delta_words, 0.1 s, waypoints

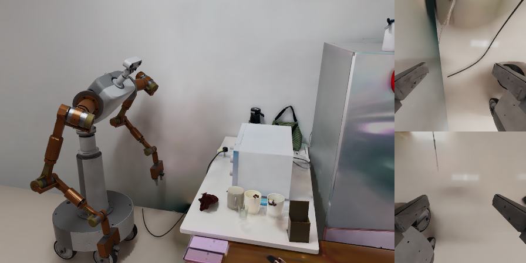R -470 1326 1572, 11 99 -3, -27 0 -96, 84. L -305 1323 2461, 10 99 -1, -27 2 -96, 84. Base. Camera 954, 0 34 94, 100 0 0

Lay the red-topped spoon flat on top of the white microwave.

R right 0 tipaway 0 L right 0 tipaway 0 B515500502
